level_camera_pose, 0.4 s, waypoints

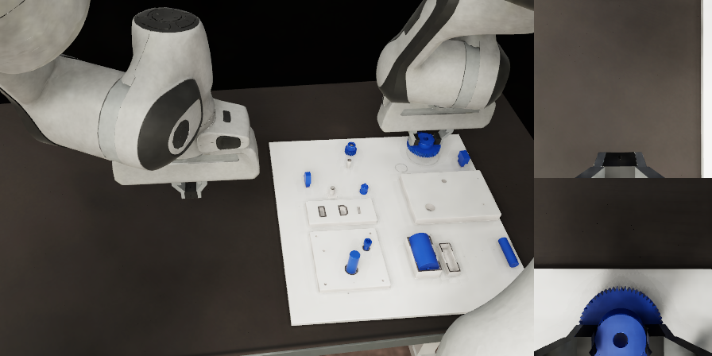R 315 666 709, -1 100 -1, 100 1 9, 33. L -100 579 498, 0 100 0, 100 0 8, 0. Camera 708, 2 74 67, 100 -2 0
R579666427499600499600501509033 L475645375500600500600500508000

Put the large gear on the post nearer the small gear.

R548658418500600500600500508000
